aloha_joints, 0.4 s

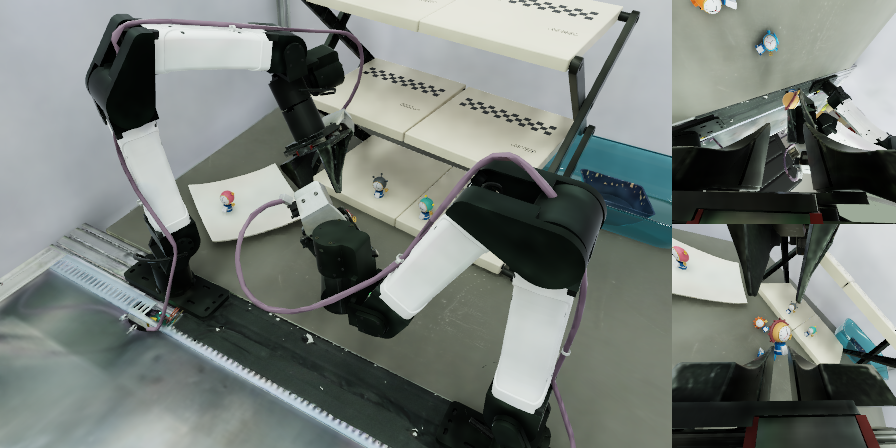R joints 88 95 31 57 55 -25, 165 44 133, 84 53 -11, 50 -70 51, 22. L joints -24 85 73 -69 34 -36, 188 104 186, -12 -56 -82, 21 -82 53, 51. Camera -395 -261 700, 65 38 -65, 51 -86 0
[-0.415, 1.479, 1.269, -1.209, 0.587, -0.627, 0.60, 1.530, 1.666, 0.534, 0.986, 0.962, -0.436, 0.25]

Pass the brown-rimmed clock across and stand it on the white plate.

[-0.424, 1.481, 1.273, -1.158, 0.637, -0.676, 0.61, 1.538, 1.671, 0.541, 1.071, 0.996, -0.473, 0.05]
